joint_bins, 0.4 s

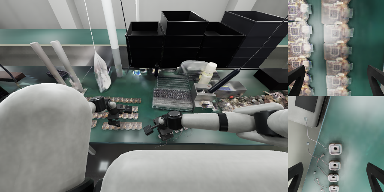R joints -36 34 -81 -108 -33 51 -60, 364 -42 66, 0 0 -100, 94 35 0, 89. L joints -20 59 -43 -108 -17 24 -60, 443 219 85, 0 -21 -98, -100 2 0, 89. Torso joints 708. Base. Camera 66 61 694, 69 0 -72, 0 -100 0

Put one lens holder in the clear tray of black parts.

137 124 128 148 121 110 138 201 128 128 128 128 128 128 128 253 128 128 128 128
